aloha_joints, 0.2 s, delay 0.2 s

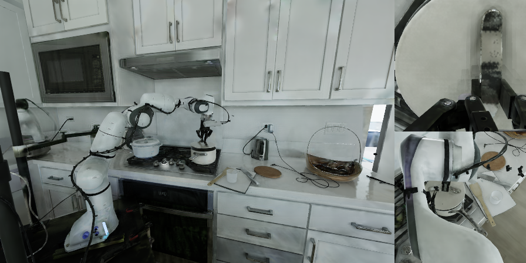R joints -8 26 11 -69 6 95 -82, 688 38 220, 1 18 -98, -99 13 1, 21. Camera 55 -817 473, 55 82 -17, 83 -56 0
[-0.143, 0.452, 0.186, -1.199, 0.097, 1.653, -1.439, 0.24]

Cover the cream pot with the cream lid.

[-0.138, 0.445, 0.182, -1.272, 0.094, 1.735, -1.416, 0.00]
